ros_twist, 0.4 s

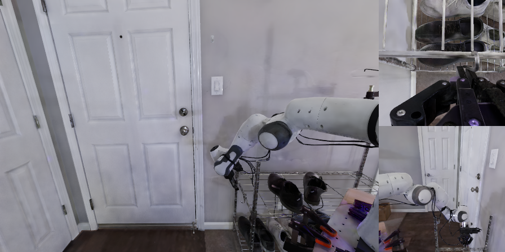R 622 -155 -207, -26 -35 -90, -79 61 -1, 5. Camera 55 616 499, 79 -55 -26, -58 -81 -4

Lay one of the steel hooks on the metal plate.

twist: {linear: {x: 0.032, y: 0.038, z: 0.117}, angular: {x: 0.00, y: 0.00, z: -0.01}}
gripper: {position: 0.000}
